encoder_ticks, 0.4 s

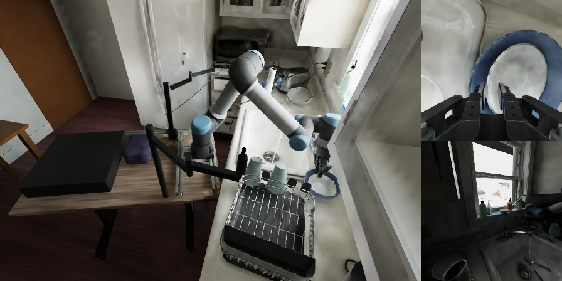R joints -216 -63 96 -132 -103 -33, 578 -321 74, -1 -27 -96, -6 -96 27, 19. Camera -25 -951 877, 6 75 -66, 100 -8 0
-409,1332,3142,545,878,1668,19

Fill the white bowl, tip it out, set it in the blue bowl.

-401,1292,3117,612,877,1676,19
